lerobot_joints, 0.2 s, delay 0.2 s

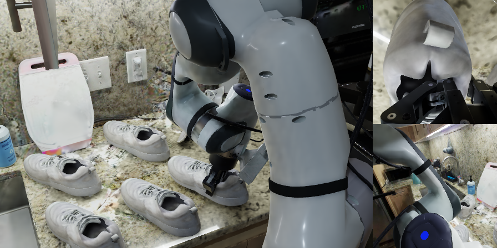R joints 1 23 -28 -143 77 162 -106, 386 -249 52, 22 4 -97, -14 99 1, 18. Camera -130 476 883, 53 -63 -57, -77 -64 0
{"j1.pos": 1.3, "j2.pos": 23.2, "j3.pos": -28.1, "j4.pos": -142.6, "j5.pos": 76.6, "j6.pos": 162.2, "j7.pos": -106.4, "grip.pos": 21}

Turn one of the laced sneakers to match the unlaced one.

{"j1.pos": 4.7, "j2.pos": 14.4, "j3.pos": -32.2, "j4.pos": -147.5, "j5.pos": 65.2, "j6.pos": 162.3, "j7.pos": -95.7, "grip.pos": 0}
